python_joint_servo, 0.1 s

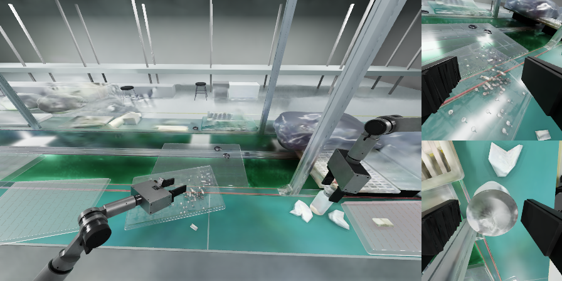R joints 66 36 -69 -72 130 61 126, 661 -493 140, 0 -1 -100, -96 29 0, 72. L joints 46 92 -80 -107 -11 51 -6, 695 143 125, 67 -63 -39, -61 -77 18, 72. Base. Camera 292 -1 639, 82 0 -57, 0 -100 0
right.servo_j([1.151, 0.632, -1.206, -1.256, 2.266, 1.069, 2.204])
right.gripper.move(0.072)
left.servo_j([0.798, 1.603, -1.391, -1.865, -0.189, 0.890, -0.107])
left.gripper.move(0.072)
base.move(0.000, 0.000, 0.000)

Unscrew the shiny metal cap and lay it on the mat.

right.servo_j([1.140, 0.632, -1.204, -1.256, 2.266, 1.061, 2.204])
right.gripper.move(0.065)
left.gripper.move(0.071)
